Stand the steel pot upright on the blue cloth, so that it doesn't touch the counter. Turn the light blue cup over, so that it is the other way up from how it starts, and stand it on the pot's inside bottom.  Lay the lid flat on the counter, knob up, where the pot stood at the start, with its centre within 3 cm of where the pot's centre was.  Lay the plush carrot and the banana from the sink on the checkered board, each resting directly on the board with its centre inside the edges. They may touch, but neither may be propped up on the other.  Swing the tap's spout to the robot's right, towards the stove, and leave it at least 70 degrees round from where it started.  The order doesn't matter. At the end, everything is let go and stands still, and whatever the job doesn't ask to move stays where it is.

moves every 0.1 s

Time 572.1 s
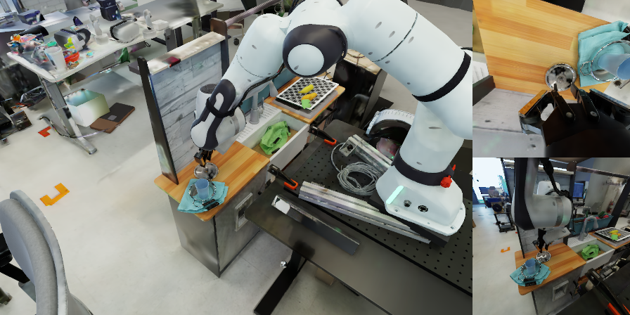C545 R475717452488599506455500411035e546570403

R496532503
R494532504
R493529505
R492523505
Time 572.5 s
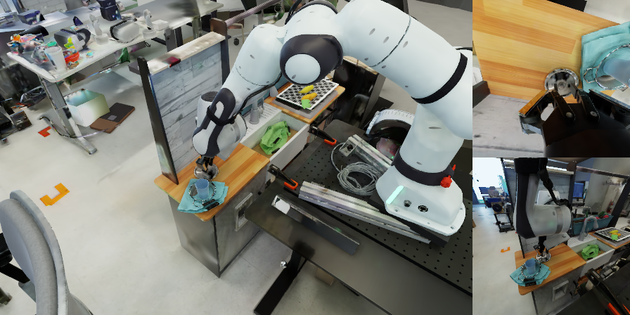C545 R476723451489599507455501411034e545574403

R492518506
R492515506
R492513506
R492512505
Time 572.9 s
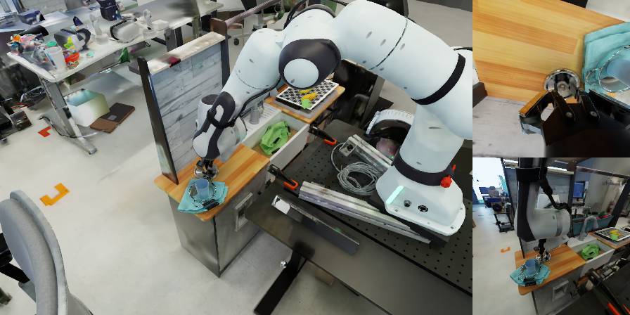C545 R476726451489599507455501411034e544577403

R492511505
R492510505
R493510505
R493509505
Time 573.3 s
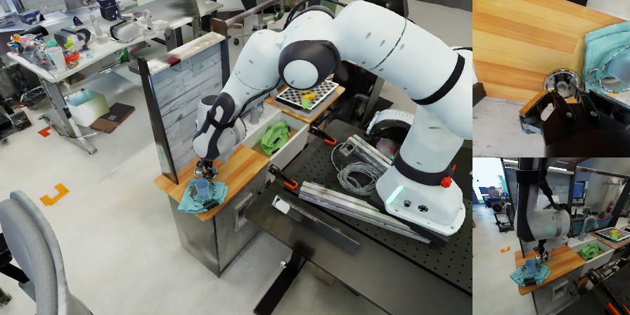C545 R475726451489599507455501411034e544578403

R493509505
R494508505
R496506504
R497504502
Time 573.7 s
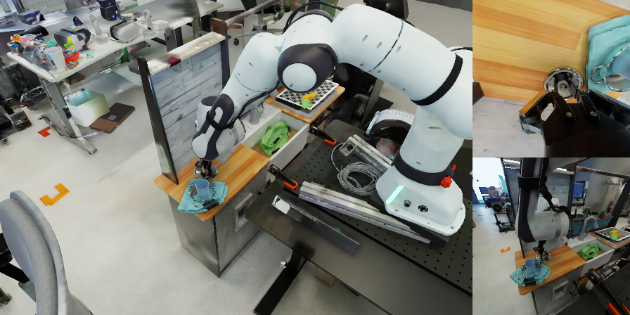C545 R474728452487599507454500411034e544580404

R499502500
R501502498
R502502498
R502502498
R502502498499500499491
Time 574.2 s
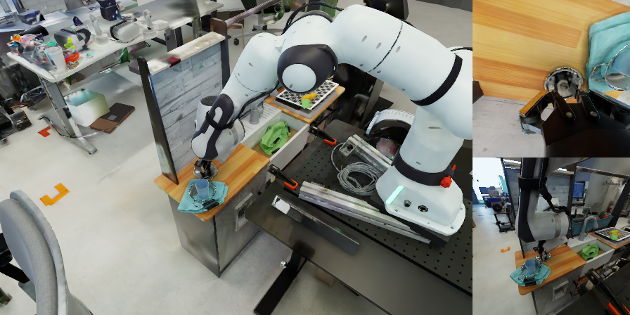C545 R473728453487599507454500411034e544580404

R502501498499500499491
R502500498499500499466
R504500496499500499474
R504500496499500499475
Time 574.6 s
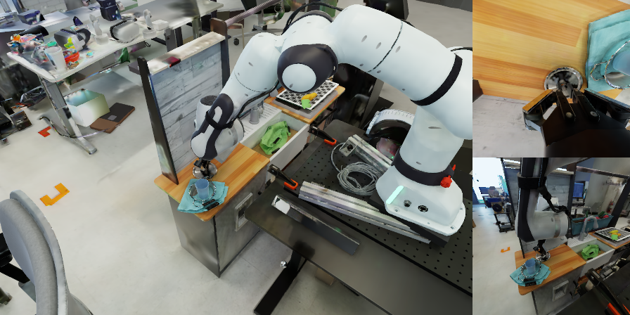C545 R472727453486599507454500411017e544580404

R505500497499500499483
R509484503499500499483
R514468509499500499483
R524463528
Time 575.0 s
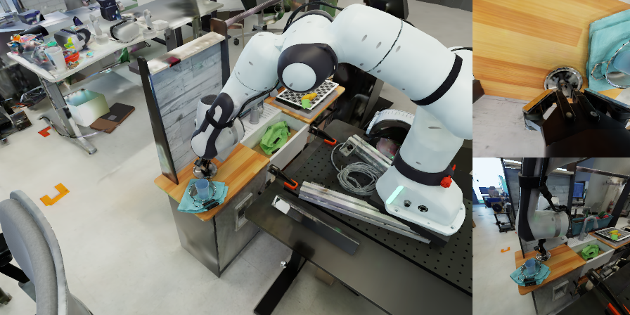C545 R473726454486599507454500411017e545579406

R532459544
R536466550
R536475548
R528490529499498498490
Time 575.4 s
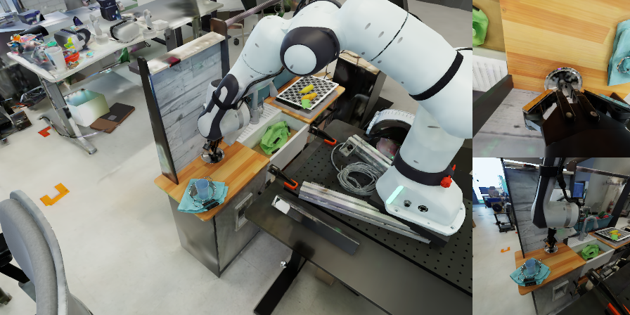C545 R481721471486599508453501412017e548575413

R518502512
R509508498
R504511493
R501510495
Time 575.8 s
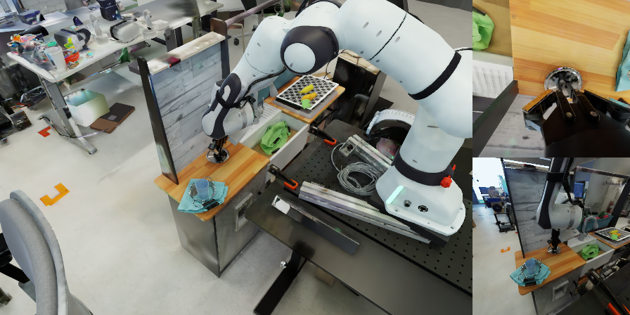C545 R485725472487599506453500412017e550577416

R499507500
R498504504
R497501505
R497498505
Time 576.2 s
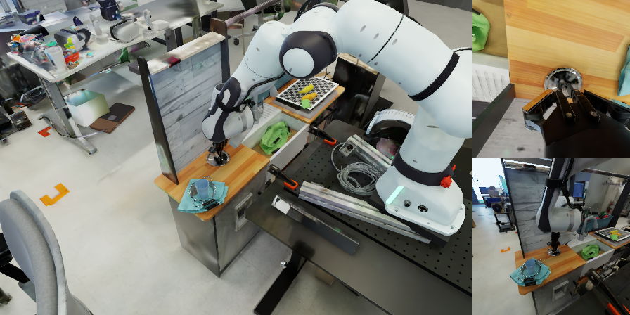C545 R485727471488599506454500411017e549579416

R498497504
R499497504
R499497504e503498505
R499497503
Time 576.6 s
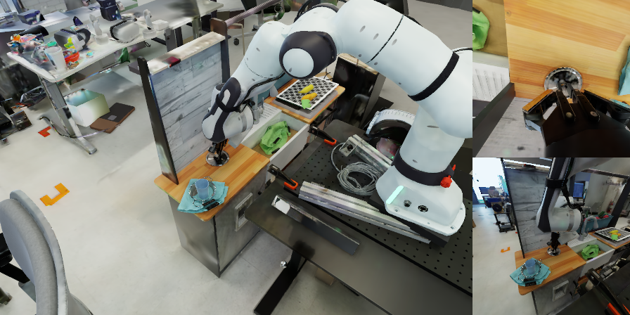C545 R485727471487599506454500411017e549579416

R500497503
R500497502
R500498501
R500498499
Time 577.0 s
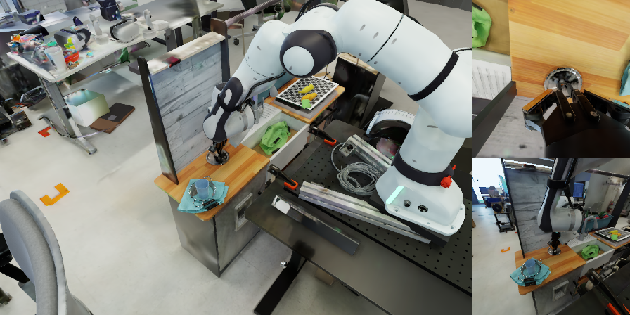C545 R485727473487599507455501411017e550579417

R499498498
R500498498
R501498499
R501498500
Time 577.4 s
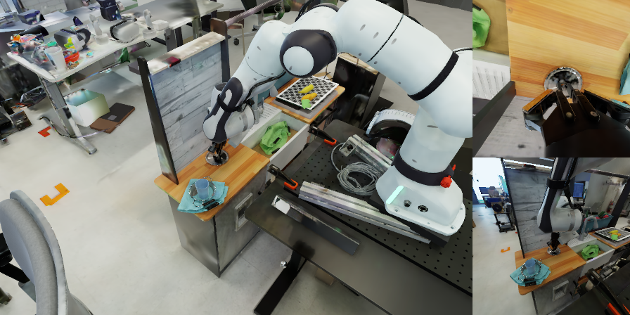C545 R484727472487599507455501411017e550579417

R501498500
R501498500
R501498500
R501498500
R501498500
R501498500
R502499500
R502499499
R502500499
R503500499
R502500499
R502499499
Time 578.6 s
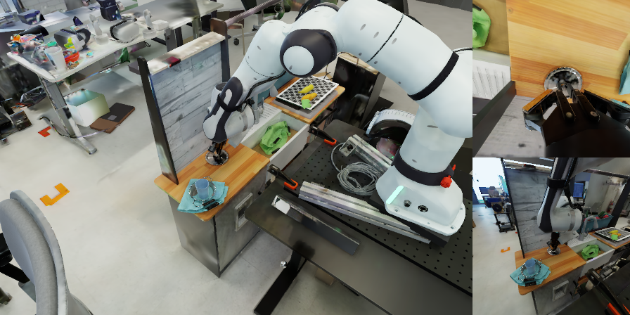C545 R484727472487599507455501411017e550579417

hold
hold
hold
hold
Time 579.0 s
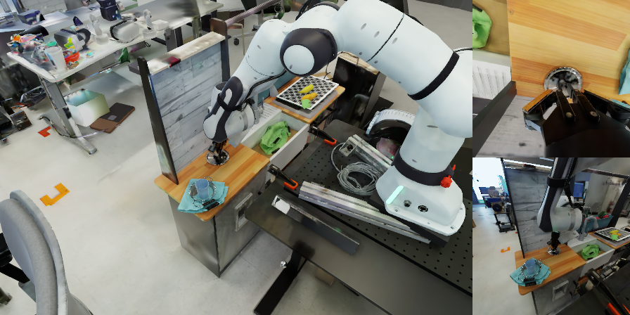C545 R485726472487599507455500411017e550578417

hold
hold
R500499500500500500514
R500498500500500500513
R500496500500500500513
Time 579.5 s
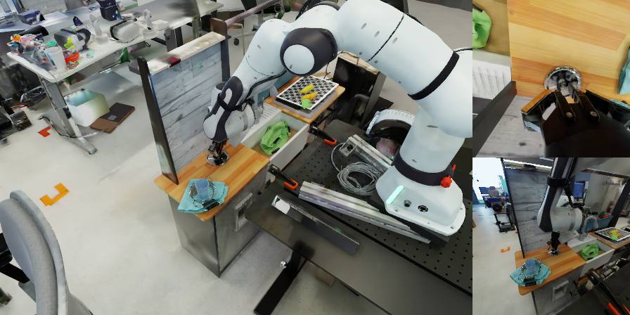C545 R485726472487599507455500411023e550578417

R500495500500500500507
R501486498
R503477496
R504463490499500499540
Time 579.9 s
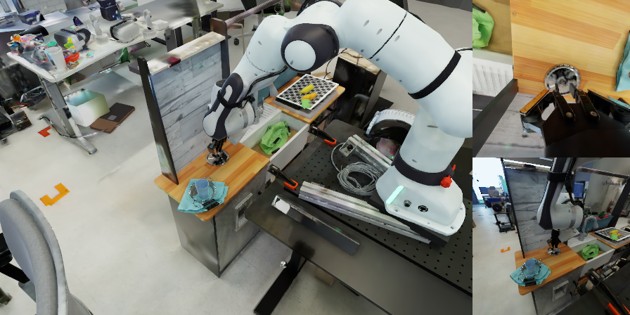C545 R484723472487599507454500411031e550574416

R504451483499500498540
R505443474498500497540
R507439467497500496534
R508446467497500495525
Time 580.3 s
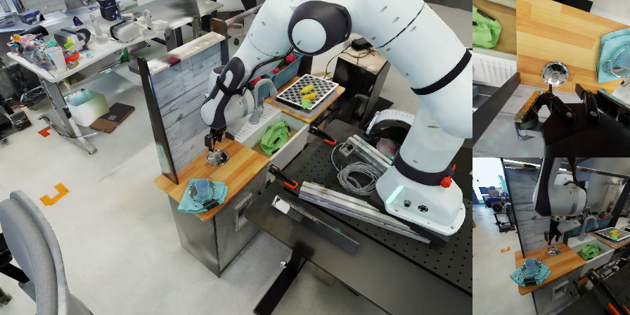C545 R483708467487599506455500411062e552562412

R510454470498500495517
R510473481499501496508
R509489490
R508499497
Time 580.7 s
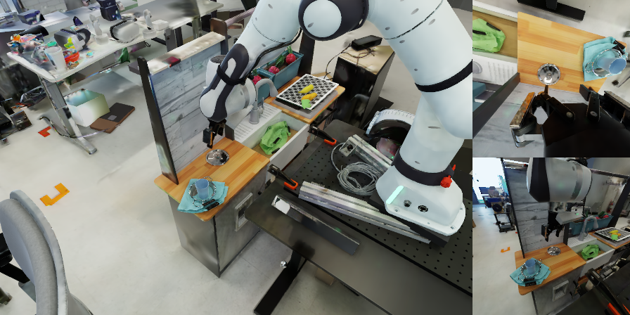C545 R484698461489599505455500411075e554553407

R506504500
R503503501
hold
hold
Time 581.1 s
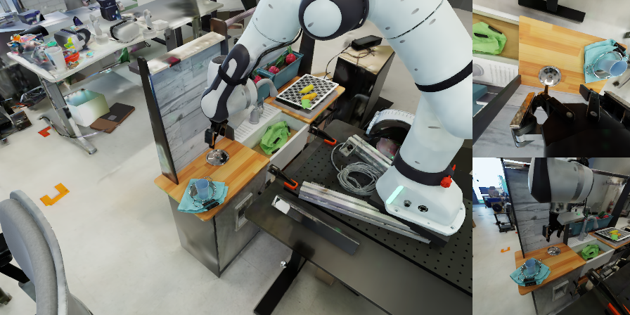C545 R486699461490599505454500411075e554553407

R498501500
R498501500
R498501500
R498501500
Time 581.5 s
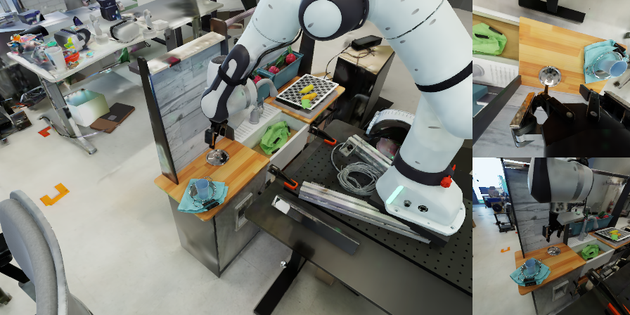C545 R486699461491599505454500411075e554553406

R498501501
R498501501
R498501502
R498502502
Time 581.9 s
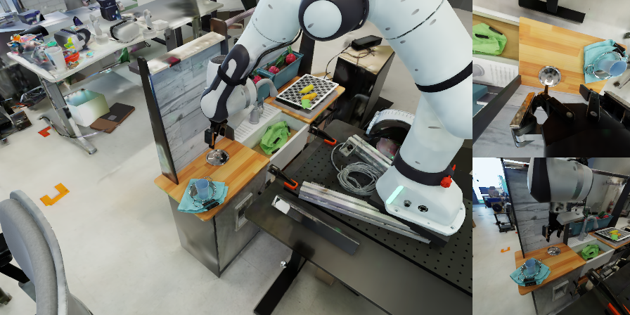C545 R486698461491600505454500411075e554553406

R498502501
R499502501
R499503501
R500503501
R500502501
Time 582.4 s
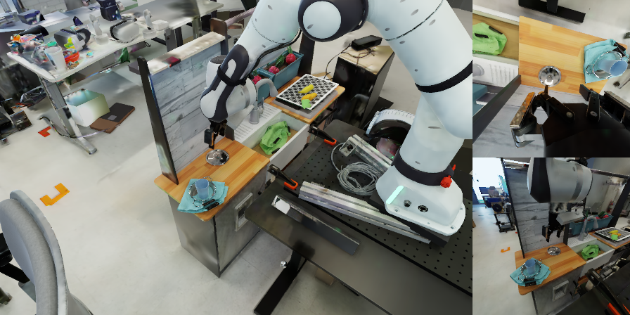C545 R486699461491600505454500411075e554553406

hold
hold
hold
hold
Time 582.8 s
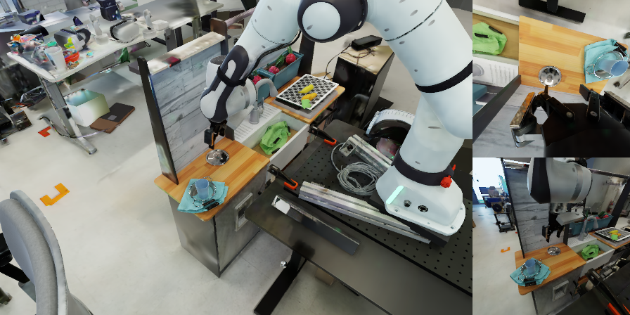C545 R486699461491600505454500411075e554553406

hold
hold
hold
hold
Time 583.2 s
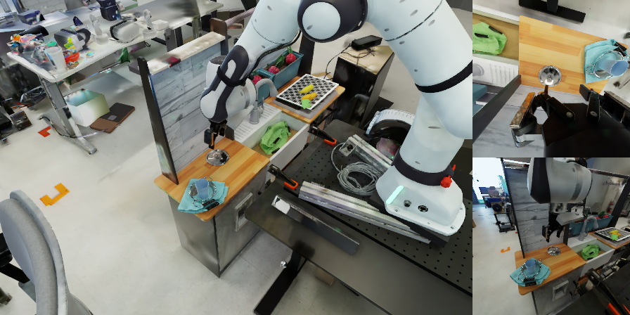C545 R486699461491600505454500411075e554553406

hold
hold
hold
hold
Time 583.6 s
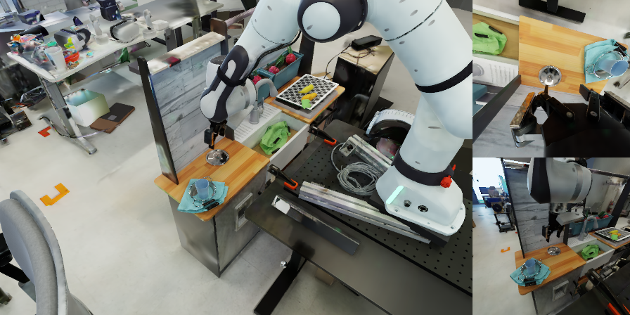C545 R486699461491600505454500411075e554553406

done
